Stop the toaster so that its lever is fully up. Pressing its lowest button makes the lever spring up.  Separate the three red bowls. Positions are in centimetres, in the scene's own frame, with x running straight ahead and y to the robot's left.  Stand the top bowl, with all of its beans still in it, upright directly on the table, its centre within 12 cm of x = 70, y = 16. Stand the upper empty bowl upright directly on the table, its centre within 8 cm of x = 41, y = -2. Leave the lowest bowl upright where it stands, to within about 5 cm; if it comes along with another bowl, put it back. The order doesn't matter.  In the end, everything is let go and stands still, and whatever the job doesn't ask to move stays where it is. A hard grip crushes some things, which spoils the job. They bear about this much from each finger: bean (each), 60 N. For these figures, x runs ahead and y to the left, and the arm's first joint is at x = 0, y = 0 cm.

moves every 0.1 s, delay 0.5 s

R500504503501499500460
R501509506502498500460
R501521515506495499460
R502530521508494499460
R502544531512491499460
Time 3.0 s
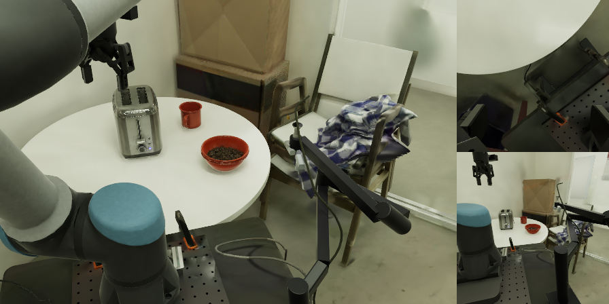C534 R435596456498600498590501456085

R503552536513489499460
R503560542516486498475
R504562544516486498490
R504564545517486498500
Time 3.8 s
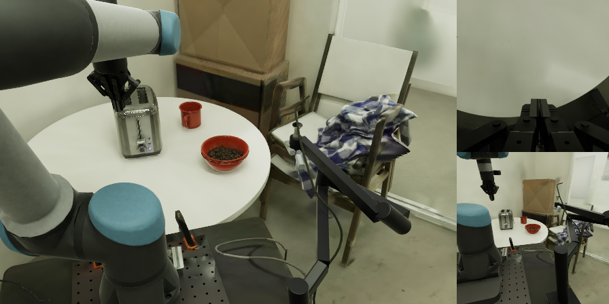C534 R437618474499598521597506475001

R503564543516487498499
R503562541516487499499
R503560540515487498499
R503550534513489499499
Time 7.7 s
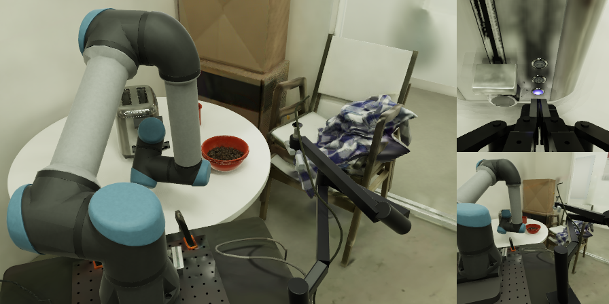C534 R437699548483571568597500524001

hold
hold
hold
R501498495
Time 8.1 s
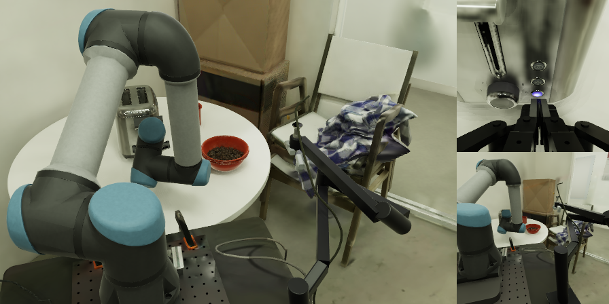C534 R437699548483571568597500524001

R503496490
R509489478499500500499
R515483469497501499499
R528474472490502498499
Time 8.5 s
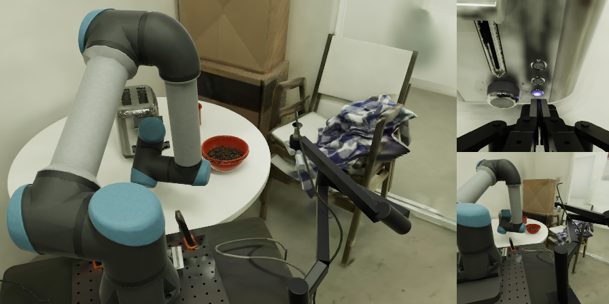C534 R437699548483571568597500524001

R537469480485503497499
R552462495476504495499
R560460502470505494499
R568459509466506493499
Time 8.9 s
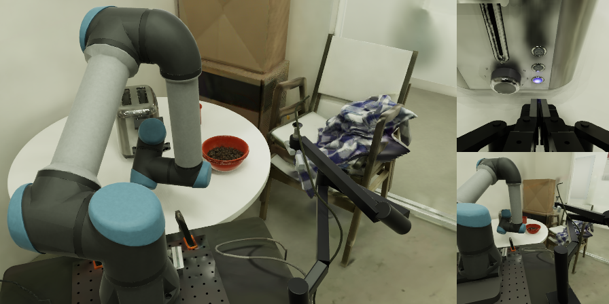C534 R439697543483572567597500524001

R569461509467506493499
R561469508472505494499
R550476506477504495499
R534485504485502497499
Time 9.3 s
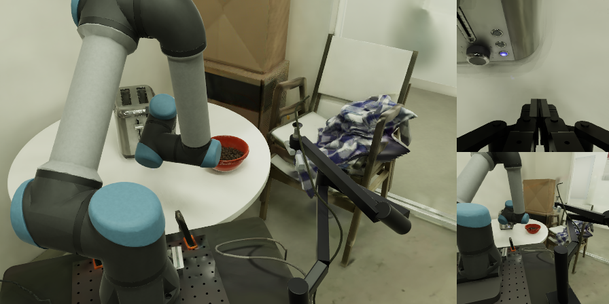C534 R456685536490589545598502520001

R523489503490502498499
R511496501496501499499
R505498500
hold
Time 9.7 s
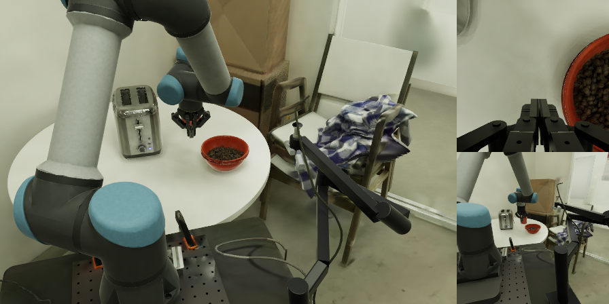C534 R478674539498600509599501512001

hold
hold
R500506500500500503535
R500512500499500506535
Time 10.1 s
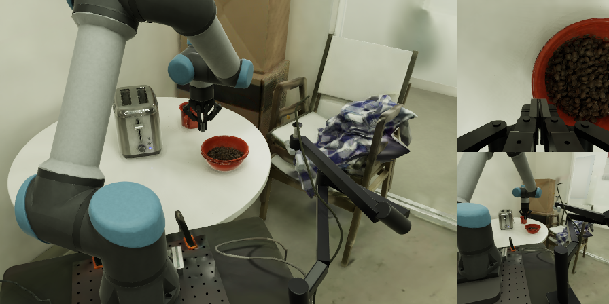C534 R483671540500600500599500511001

R498528501498500513533
R497539502498500517520
R497543502499500514507
R498538501499500508500
R499527500
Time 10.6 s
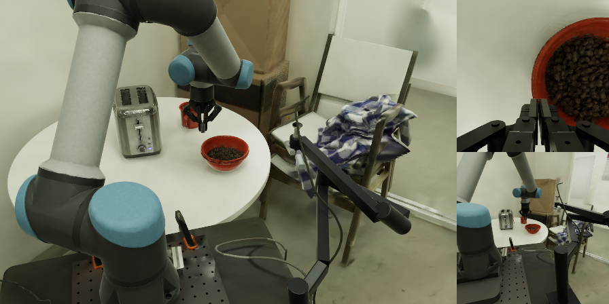C534 R483672540498600500599502511010

R500519500
R501509500
R501505500
hold
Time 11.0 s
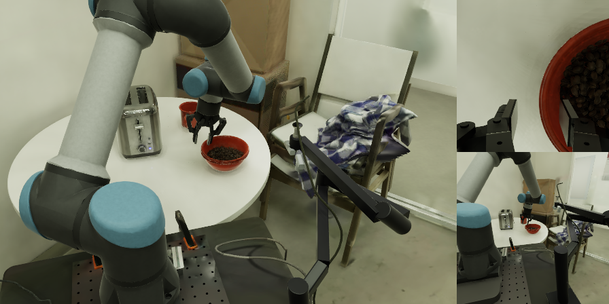C534 R482687540480598498597520511036

hold
hold
hold
R500500500500500500464
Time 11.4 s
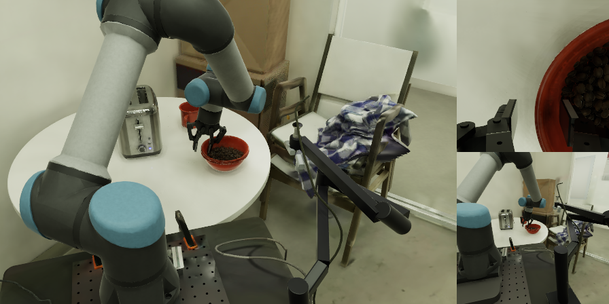C534 R482692540479598498597521511036

R500500500500500500464
R500499500500500500466
R500499500500500500482
R500500500500500500487
R500499500500500500487
R500497500500500500487
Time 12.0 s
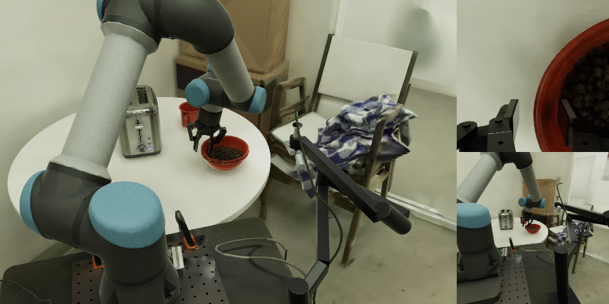C534 R482692540479598498597521511018

R500496500
R500492500500500499490
R500488501501500497490
R500485501502500489490
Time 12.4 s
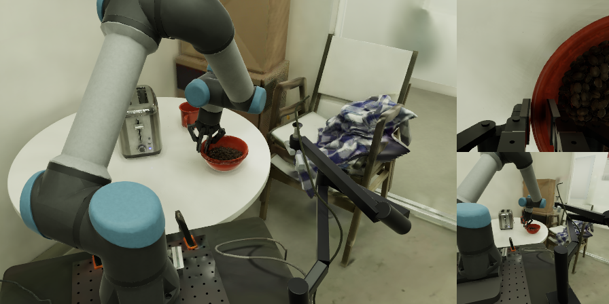C534 R482692540479598498597521511014

R499484501503500481490
R499482500503500473490
R499480500504500469490
R498478500504500470490
R498477500504500473491
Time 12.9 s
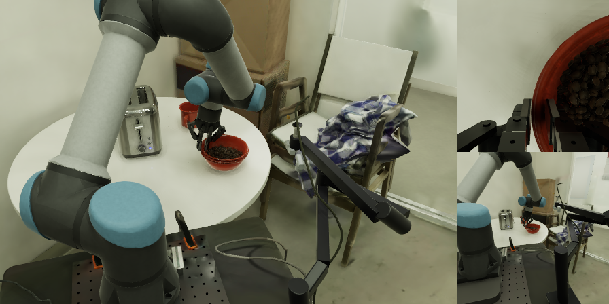C534 R482689540482598498598518511013

R498475501502500482492
R499474501502500488492
R499477501501500495492
R499481501
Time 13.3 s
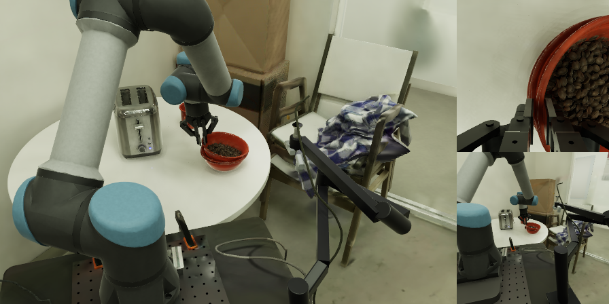C534 R483683540515599501598484511009

R499489501
R499493501
R499497501
R499497501
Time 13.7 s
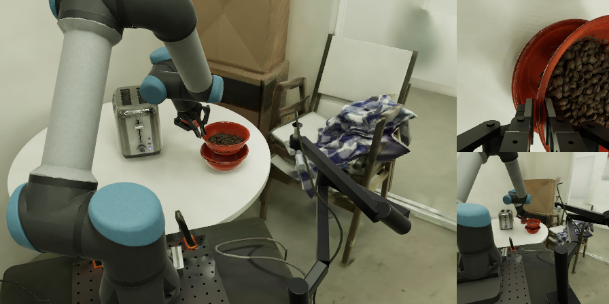C534 R482675540538593504592462510008

R499497501
R499497501
R499498500
hold
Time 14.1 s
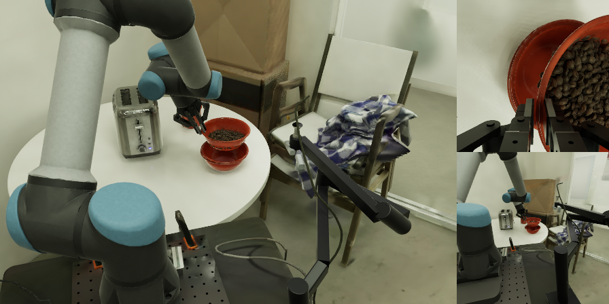C534 R482673540538593503592462510008

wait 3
R496499498
R493499495
R483499488
R476499482
R463499475
R457499471
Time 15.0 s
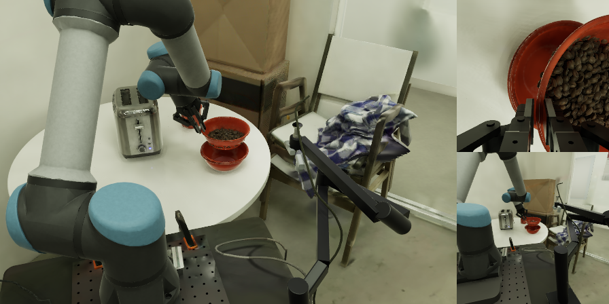C534 R482672540538592504592462510008

R445499466
R440499464
R434499466
R433500468
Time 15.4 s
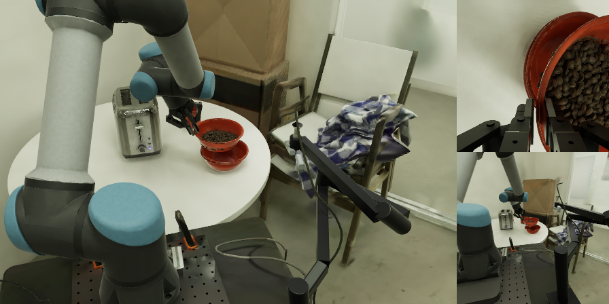C534 R475672535538592504592462510008

R430501472
R430502475
R429502481
R428502485
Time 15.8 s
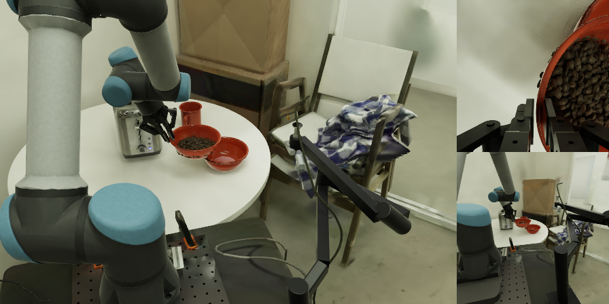C534 R455671524538592504592462510008

R426504490
R426506494
R426508500500500500492
R426508504
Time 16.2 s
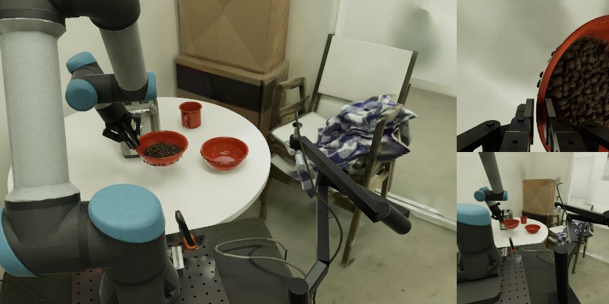C534 R429671514538592504592462510008

R427509511
R428510515
R432511519
R436512520
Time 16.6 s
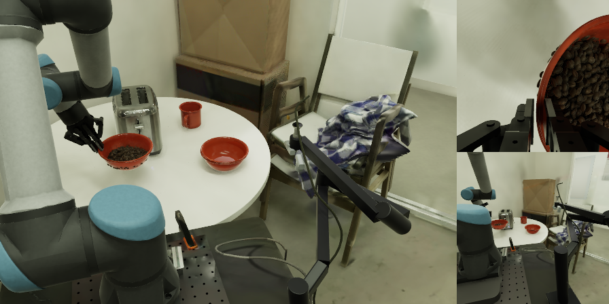C534 R402672511538592505592462510008

R448518519
R458525515
R473534510
R481539506
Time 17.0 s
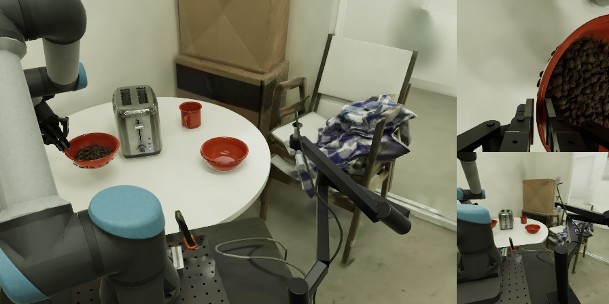C534 R375674516538592505592462510008

R492536502
R496529500
R500519499
R500516499
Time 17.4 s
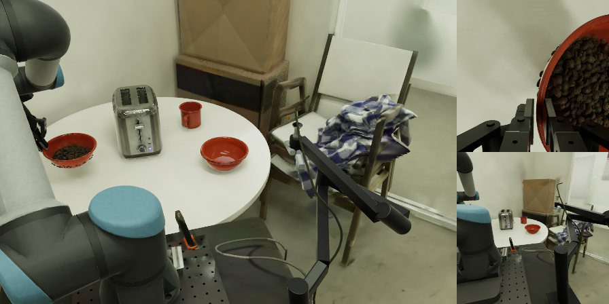C534 R356680523538592505592462510008

R500509499
R500506499
R500503499
R500503499
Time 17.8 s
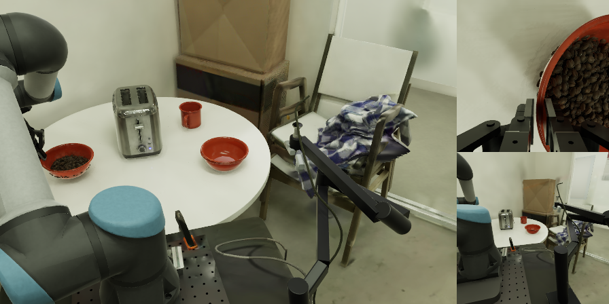C534 R353691525538592505592462510008

R500503499
R500503499
R500502500
hold
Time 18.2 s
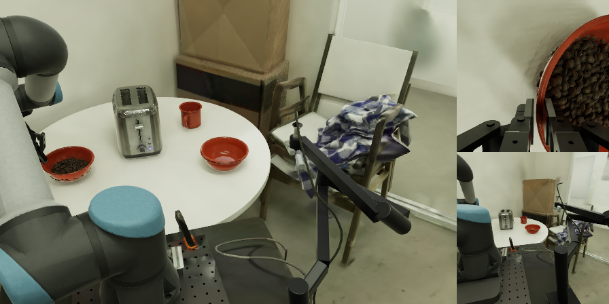C534 R353693525538592505592462510008

hold
hold
hold
R501500500501500500528
R501500500501500500528
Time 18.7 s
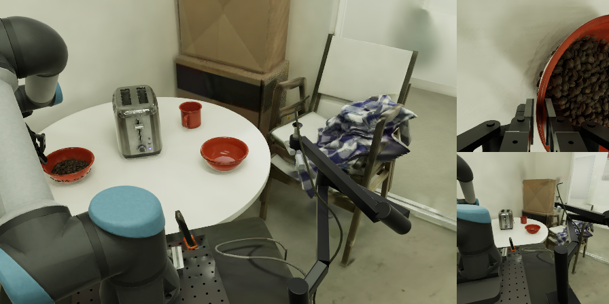C534 R353694525538592504592462510008

R500500500500500500528
R499499500500500500515
R499494500
R499490499
R496475499
R494464499
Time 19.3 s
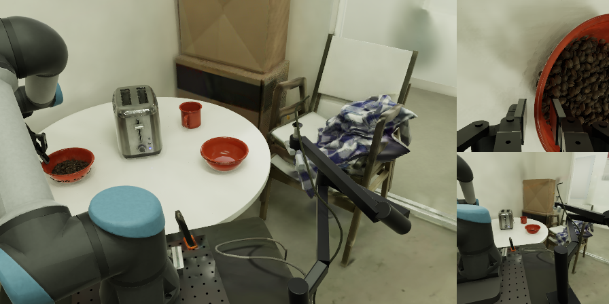C534 R353694525538592505592462510028

R502458500500500501500
R511460500
R530470501500500503500
R542479501500500504500
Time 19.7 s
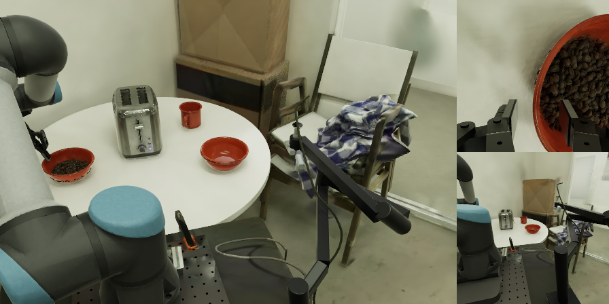C534 R353691524538592505592461510036

R561488503499500506500
R569490504499500506500
R576493506499500507500
R576493506500500507500
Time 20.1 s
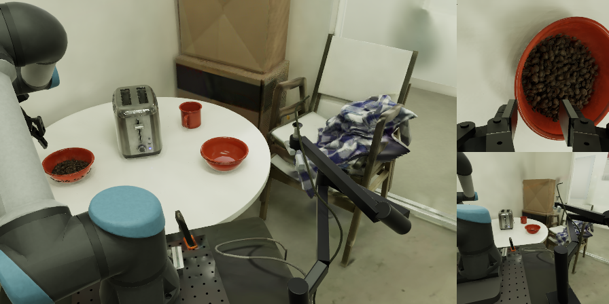C534 R355678524537593505592462510036

R576494507499500507500
R576494508499500506500
R576496510499500506500
R577496510500500506500
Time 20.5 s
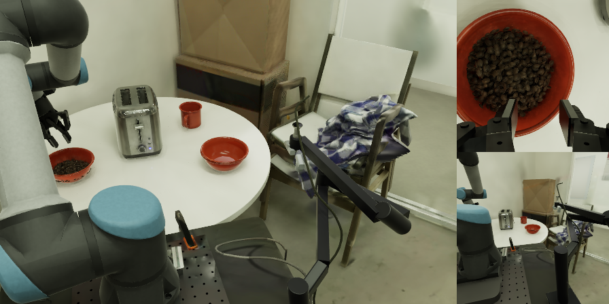C534 R380674525530595504595470510036

R576497511500500507500
R576497512499500506500
R575498513499500506500
R576498514499500506500
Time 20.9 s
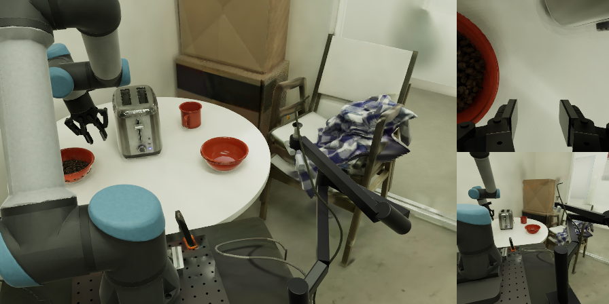C534 R404673527523597502597477511036

R576499514500500507500
R576499515500500507500
R572500515499500506500
R570501516499500506500
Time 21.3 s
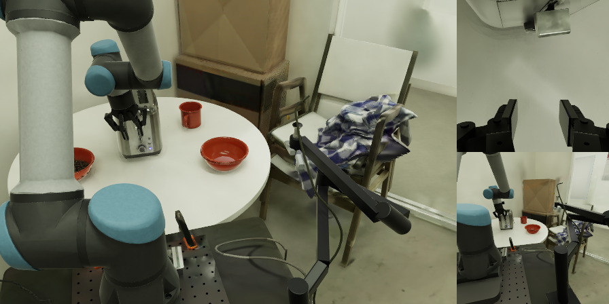C534 R435672531514599501598486511036

R558501513499500505500
R549502511500500504500
R532501507
R522502505500500502500
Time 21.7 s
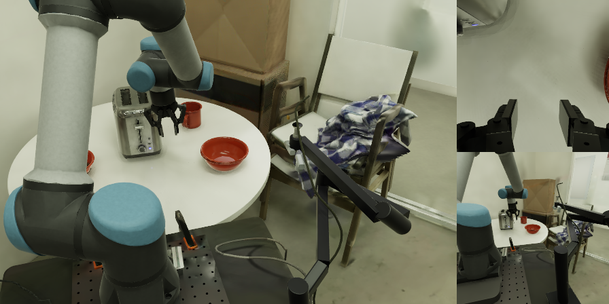C534 R463672536506600501599494511036

R510501502
R505501501
hold
hold
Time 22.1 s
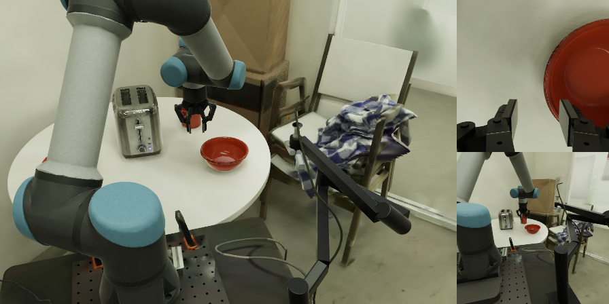C534 R480672540501600500599499511036

hold
hold
hold
R499506500499500503500
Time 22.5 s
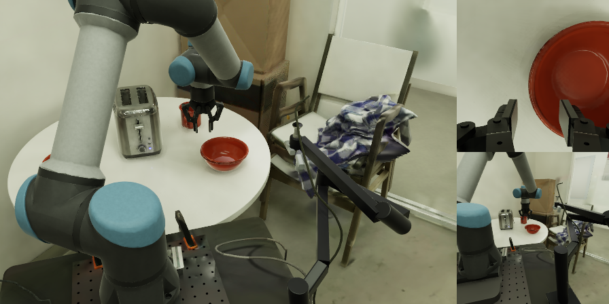C534 R484672540500600501599500511036

R498512500499500506500
R496528500498500512500
R495539500498500516500
R496542500498500514500
R497538500499500509500
R499527500
R500519500
R501508500
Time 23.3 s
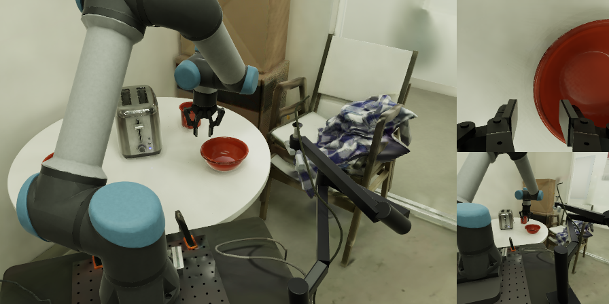C534 R483679540490599499599510511036

R500503500
hold
hold
R500500500500500499464
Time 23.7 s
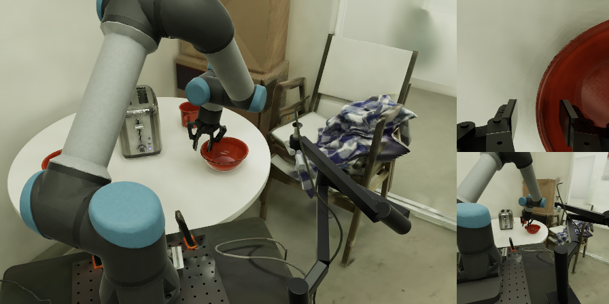C534 R482691540479598497597521511036

R500500500500500499464
R500500500500500500466
R499500500500500500482
R499500500500500500487
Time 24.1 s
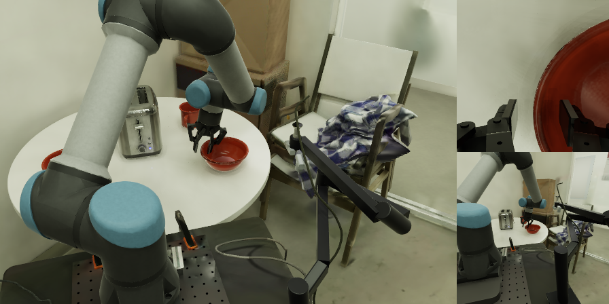C534 R482693540479598498597521511036

R500500500500500500487
R500498500500500500487
R500496500
R500492500500500499490
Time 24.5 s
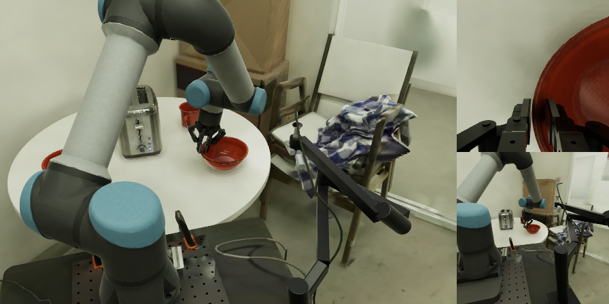C534 R482693540479598498597521511013

R499489500500500497490
R499485500502500489490
R499484500503500481490
R500482500504500473489
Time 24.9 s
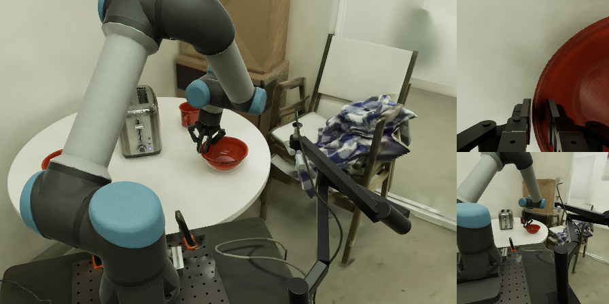C534 R482693540479598498597521511013

R500481501504500469490
R499478501504500470491
R499477501504500473491
R499475501503500482492
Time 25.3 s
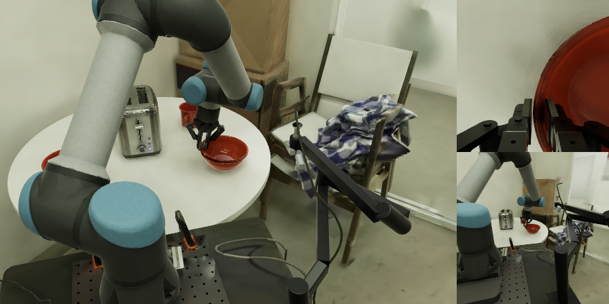C534 R482689540487599498599513511011

R499474501502500488492
R500477501501500495492
R500481501
R500489501
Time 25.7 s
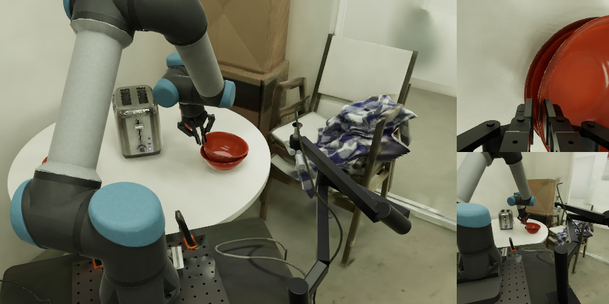C534 R482683540524597502596476511008

R500493501
R500497501
R500497501
hold
